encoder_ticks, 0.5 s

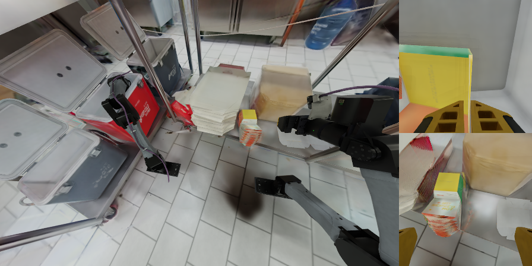R joints 14 50 73 -64 4 3, 229 -281 316, 75 13 -65, 17 -99 0, 92. L joints 36 131 124 -78 2 -51, 377 601 107, 8 3 -100, 100 -4 8, 2. Camera -84 9 716, 45 17 -88, 18 -98 -10
2210,2618,2877,1324,2088,2084,92,2462,3540,3454,1164,2066,1465,2

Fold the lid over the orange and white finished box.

2210,2618,2877,1324,2088,2084,92,2468,3523,3404,1224,2089,1470,1
